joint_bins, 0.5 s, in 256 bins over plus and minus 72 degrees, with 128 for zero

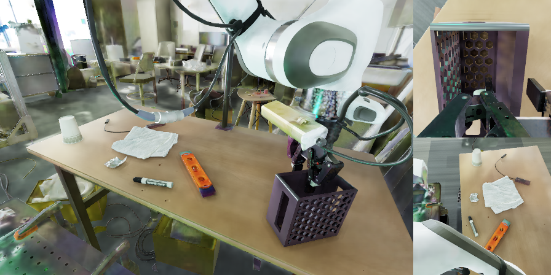R joints -29 25 -9 -110 6 135 5, 497 -385 108, 0 0 -100, 73 68 0, 45. Camera 65 -371 401, 78 43 -45, 50 -87 2

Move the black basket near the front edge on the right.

128 128 128 128 128 128 128 131
